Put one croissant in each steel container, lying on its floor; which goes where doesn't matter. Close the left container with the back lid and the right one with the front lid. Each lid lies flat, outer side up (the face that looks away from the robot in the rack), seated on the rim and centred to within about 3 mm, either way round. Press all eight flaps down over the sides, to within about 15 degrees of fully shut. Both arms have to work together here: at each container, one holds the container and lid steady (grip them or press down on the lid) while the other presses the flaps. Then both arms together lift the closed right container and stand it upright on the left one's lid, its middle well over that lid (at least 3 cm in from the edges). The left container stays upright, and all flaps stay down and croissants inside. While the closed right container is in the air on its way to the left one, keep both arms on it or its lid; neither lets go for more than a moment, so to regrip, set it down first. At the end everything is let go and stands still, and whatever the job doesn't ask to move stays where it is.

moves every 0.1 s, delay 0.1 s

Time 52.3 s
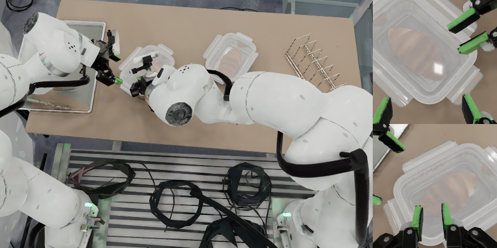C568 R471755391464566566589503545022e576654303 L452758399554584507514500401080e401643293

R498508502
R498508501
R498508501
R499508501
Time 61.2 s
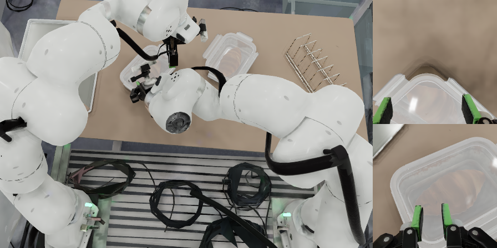C568 R469762392463563568588500548022e571657305 L495758413494600498513499401080e432654321

R501509499 L498511506
R501509499 L500504504
R502509498 L502502503
R502509498 L503505504
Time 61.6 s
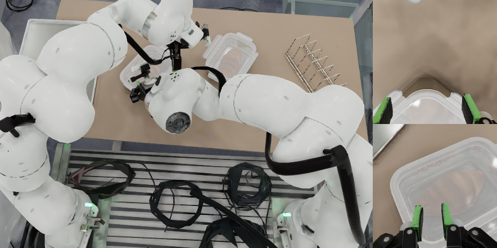C568 R469762392463563568588500548022e571657305 L496764413493600498514499401080e434656324

R502509498 L503506505
R502509498 L501504505
R502509498 L500504504
R502509498 L498506503
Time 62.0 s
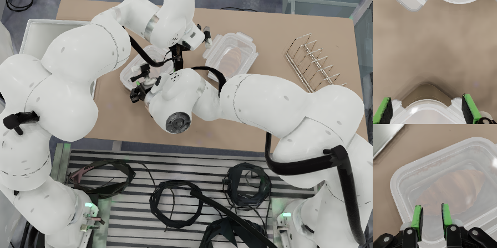C568 R469762392463563568588500548022e571657305 L497767413493600498513499401080e436657325

R502509498 L496506502
R502509498 L495504501
R502509498 L494503501
R502509498 L493504501
